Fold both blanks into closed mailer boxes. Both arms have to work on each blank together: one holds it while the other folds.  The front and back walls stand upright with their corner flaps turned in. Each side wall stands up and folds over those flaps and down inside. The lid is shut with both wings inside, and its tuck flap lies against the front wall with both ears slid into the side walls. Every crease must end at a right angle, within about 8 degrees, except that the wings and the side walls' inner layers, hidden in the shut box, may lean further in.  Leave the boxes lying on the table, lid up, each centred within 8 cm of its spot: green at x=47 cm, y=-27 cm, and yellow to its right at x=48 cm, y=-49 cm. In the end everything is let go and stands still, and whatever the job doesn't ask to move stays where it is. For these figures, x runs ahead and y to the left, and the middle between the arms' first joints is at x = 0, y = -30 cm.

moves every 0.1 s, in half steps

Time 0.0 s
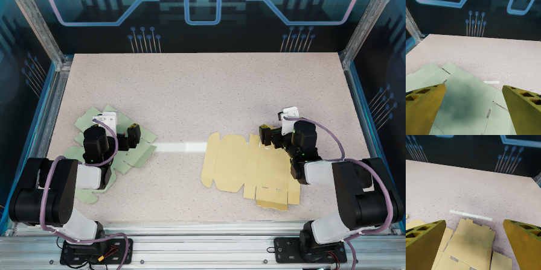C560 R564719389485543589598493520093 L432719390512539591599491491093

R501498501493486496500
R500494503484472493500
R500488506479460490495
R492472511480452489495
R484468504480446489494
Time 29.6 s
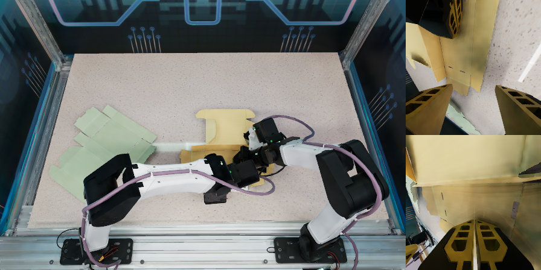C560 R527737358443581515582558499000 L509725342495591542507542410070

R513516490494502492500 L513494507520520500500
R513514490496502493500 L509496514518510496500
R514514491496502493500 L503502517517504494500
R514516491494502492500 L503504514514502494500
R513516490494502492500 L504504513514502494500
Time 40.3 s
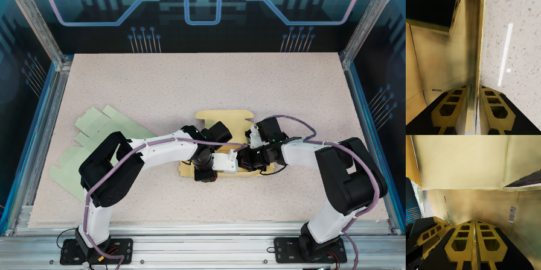C560 R527737360439577516578562499000 L508736351520598503504502400015

R500514492 L528480497500504492500
R501514493 L528484497500504492500
R501514493494500500500 L517472494503504491500
R501514493493500499500 L510460493508506491500
R500514492 L508434494508504486513
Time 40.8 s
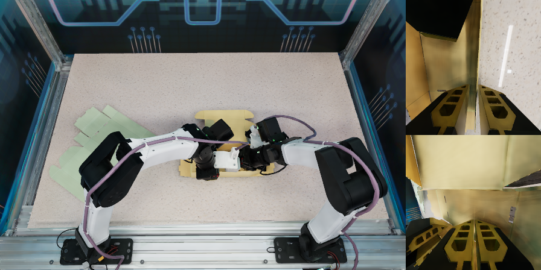C560 R527737360439577516578562499000 L510733352522597504504503400018

R501514493 L507412496508504483513
R500514494 L506414497507504482507
R500514494 L504432496500488483506
R500514494 L501456490493472485506
R500514494 L498470487487458485508
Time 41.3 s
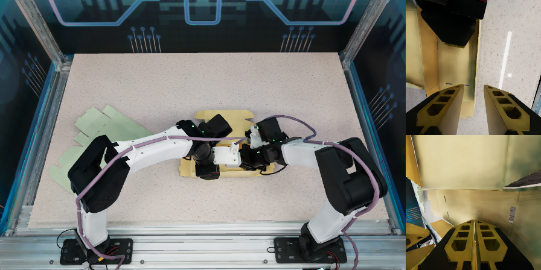C560 R527737360439577516578562499000 L510725352527596506509504400034

R500514494 L496470487486448483505
R500514494 L491474483484444485508
R500514494 L490478485483442483506
R500514494 L494480486484442482509
R500514494 L497480489486440480506
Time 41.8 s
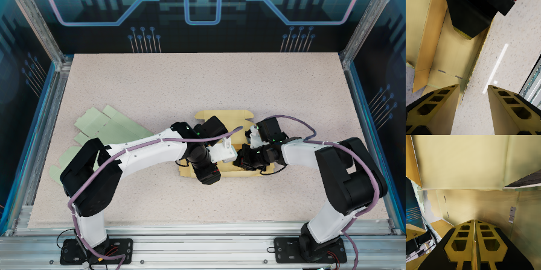C560 R527737360439577516578562499000 L507724349528596506540494408047

R500514494 L501476493487440479508
R500514494 L503476494488440477505
R500514494 L504476496488440477508
R500514494 L506476494488440477506
R500514494 L507476496488440477509
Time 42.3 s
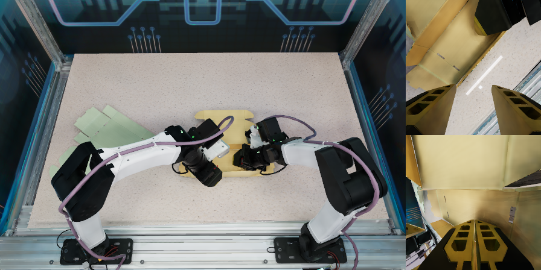C560 R527737360439577516578562499000 L505723348530595507568484429060

R500514494 L504476496488440477506
R500514494 L503476497490440479508
R500514494 L504476496490440479505
R500514494 L504478496490440479508
R500514494 L504478496491440480506
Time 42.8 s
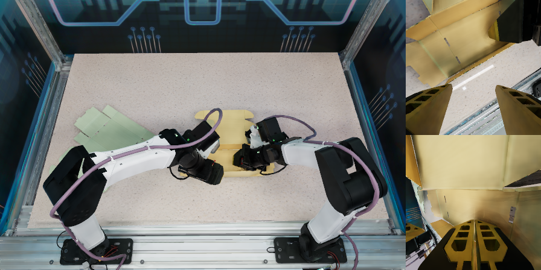C560 R527737360439577516578562499000 L503722346532594509587474458072

R500514494 L501478496491442480509
R500514494 L503478497491440480506
R500514494 L501480499493440482508
R500514494 L501480499493440482505
R500514494 L501482501498456484500
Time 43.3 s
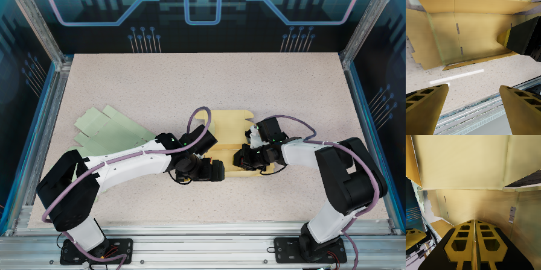C560 R527737360439577516578562499000 L502722344534593510594466492084

R500514494 L501482507503470489500
R500514494 L504484510508482491500
R500514494 L504484510510490493500
R500514494 L504484510511492491500
R500514494 L504484510511494491500
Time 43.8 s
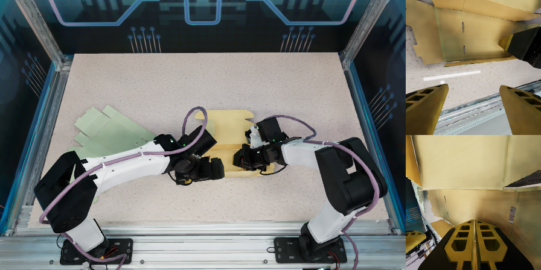C560 R527737360439577516578562499000 L501721344535593512594465501084

R500514494 L503486508510496493500
R500514494 L503490506507498496500
R500514494 L501498504
R500514494
R500514494
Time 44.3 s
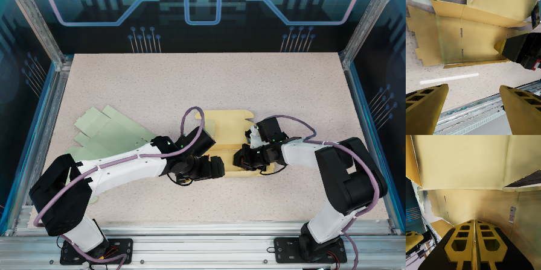C560 R527737360439577516578562499000 L502720345537591516593462501084

R500514494
R500514494
R500514494
R500514494 L516502524499500501495
R500514494 L533506549497498500495
R500514494 L539506558497498500494
R500514494 L543512567494500500494
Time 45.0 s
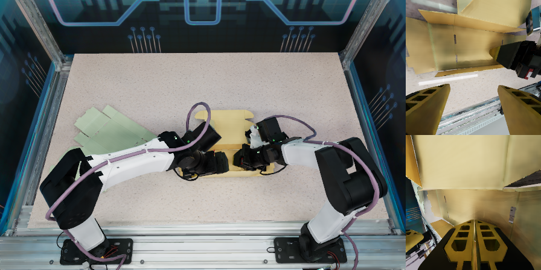C560 R527737360439577516578562499000 L506720348537591517592462501078

R500514494 L537516565493502501494
R500514494 L533514555492504500494
R500514494 L520530531490504502494
R500514494 L509540511490506502494
R500514494 L506540503490506502494
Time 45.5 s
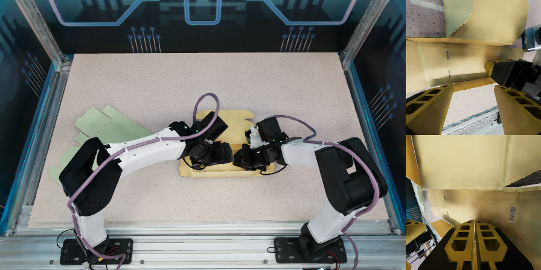C560 R527737360439577516578562499000 L511723357537591517593462503066

R500514494 L506540503492504500494
R500514494 L504540501494504500494
R500514494 L503542500493504501494
R500514494 L500540492493504501495
R500514494 L500534486492504503500
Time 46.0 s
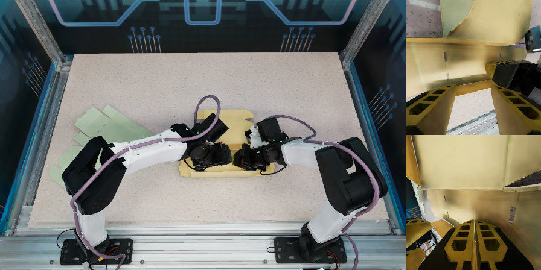C560 R527737360439577516578562499000 L511725358537591517592462502056

R500514494 L500530483492504503500
R500514494 L501524484493502501500
R500514494 L503522483493502501500
R500514494 L503520480493502501500
R500514494 L504514484493502499500
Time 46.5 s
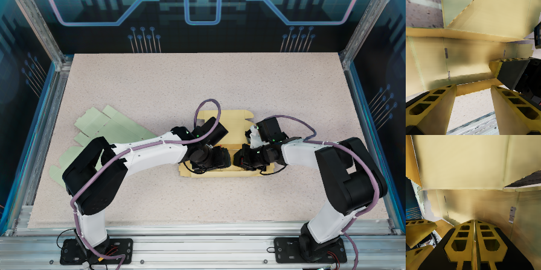C560 R527737360439577516578562499000 L511727356536592516593463502056

R500514494 L504512490493502499500
R500514494 L504510493493502499500
R500514494 L503508494
R500514494 L503508494
R500514494 L503508494
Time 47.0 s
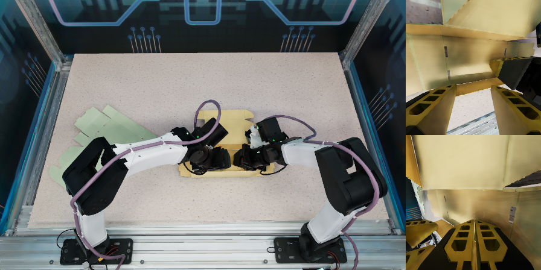C560 R527737360439577516578562499000 L511728355536592516593463502056

R500514494 L504508496
R500514494 L501508499
R500514494 L500508500
R500514494 L500506500
R500514494 L500504500
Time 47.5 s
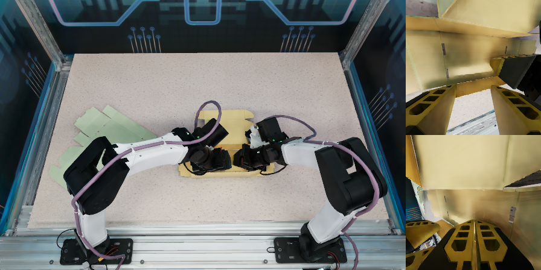C560 R527737360439577516578562499000 L511728354537592513593462502056

R500514494
R500514494
R500514494
R500514494
R500514494 L501498499
R500514494
R500514494
R500514494 L500490508
R500514494 L502482513
R500514494 L500458508501500501509
R500514494 L493442499501500501509
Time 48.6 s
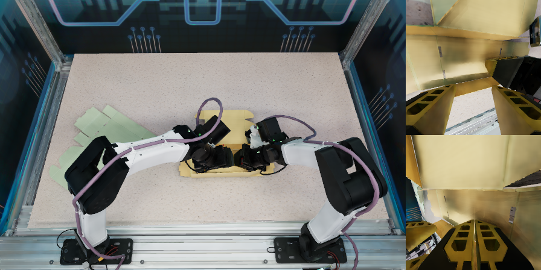C560 R527737360439577516578562499000 L513726356538591514592461502062

R500514494 L473450476500498503518
R500514494 L459456457501498504514
R500514494 L451458450504498501508
R500514494 L456470454
R500514494 L460490458503498503507
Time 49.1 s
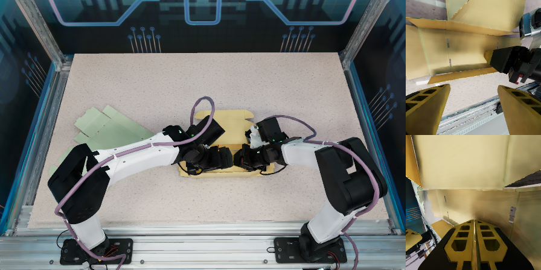C560 R527737360439577516578562499000 L509719350539591514592460502079

R500514494 L463502466503498506507
R500514494 L463506469503496506500
R500514494 L471498478506496503500
R500514494 L476492482510496501500
R500514494 L477492486510498501500
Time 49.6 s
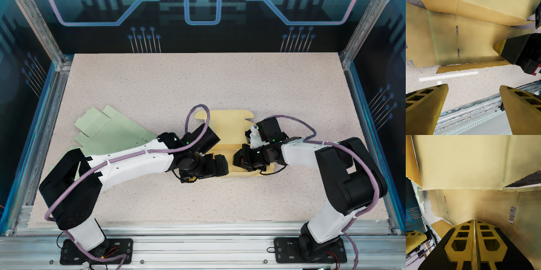C560 R527737360439577516578562499000 L504721345537592512593463503084

R500514494 L479492487511498500500
R500514494 L482492490510496498500
R500514494 L483490495510496498500
R500514494 L490488499510498498500
R500514494 L493488501511498497500
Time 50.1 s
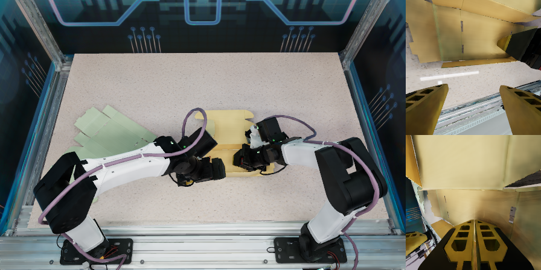C560 R527737360439577516578562499000 L502721343536592513593463503084

R500514494 L493488501510498498500
R500514494 L493490501510498498500
R500514494 L493488501510498498500
R500514494 L494490503508498497500
R500514494 L496494504507498499500
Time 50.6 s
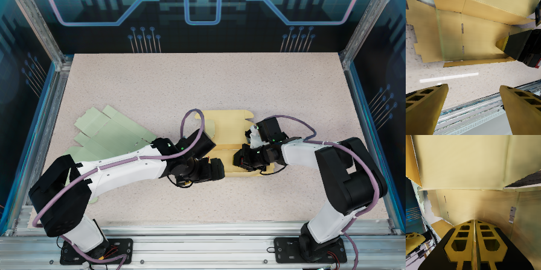C560 R527737360439577516578562499000 L502720343537592516593462502084

R500514494 L499498504
R500514494
R500514494
R500514494
R500514494
R500514494 L506520497506498503500
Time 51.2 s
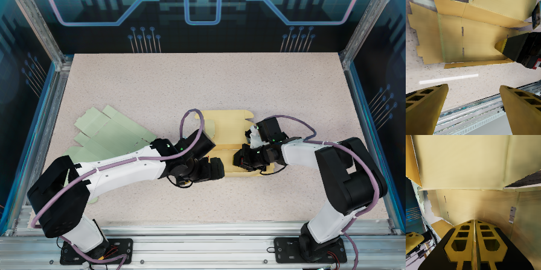C560 R527737360439577516578562499000 L502720344537591518593462502084

R500514494 L511532497511496503500
R500514494 L514540497514494503500
R500514494 L517538505514492503500
R500514494 L516534513514490503500
R500514494 L511530514511490503500
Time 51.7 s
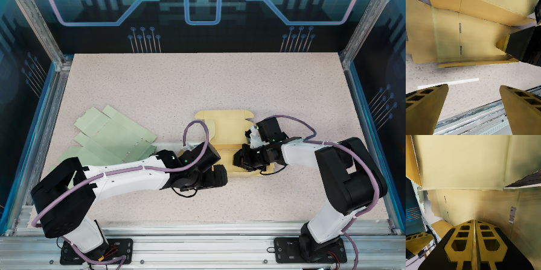C560 R527737360439577516578562499000 L504724342536590526593463501084

R500514494 L507530515510492504500
R500514494 L504526518509494506500
R500514494 L504528521509494506500
R500514494 L503530520507494507500
R500514494 L502528516507496507500
